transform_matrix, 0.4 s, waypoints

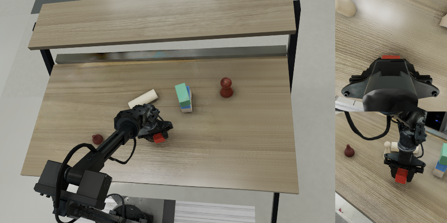R 243 -40 39, 0 0 -100, 34 -94 0, 29. Camera -2 -249 766, 39 23 -89, 9 -97 -21
matrix: 0.942 0.335 0.002 0.243 0.335 -0.942 0.005 -0.040 0.003 -0.004 -1.000 0.039; gripper: 0.029

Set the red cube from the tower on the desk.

matrix: 0.937 0.350 0.001 0.243 0.350 -0.937 0.011 -0.040 0.005 -0.010 -1.000 0.032; gripper: 0.018
